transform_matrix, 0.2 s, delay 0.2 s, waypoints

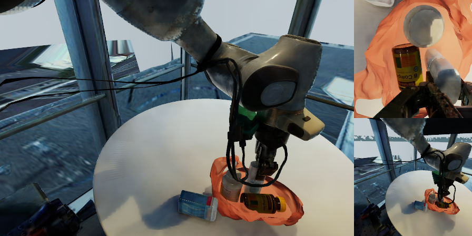R 610 -299 97, 0 0 -100, 85 52 0, 28. Camera 160 -393 517, 64 56 -53, 66 -75 1
matrix: -0.520 0.854 -0.002 0.610 0.854 0.520 0.003 -0.299 0.003 0.000 -1.000 0.097; gripper: 0.028

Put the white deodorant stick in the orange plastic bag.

matrix: -0.517 0.856 -0.002 0.610 0.856 0.517 0.001 -0.299 0.002 -0.001 -1.000 0.097; gripper: 0.074
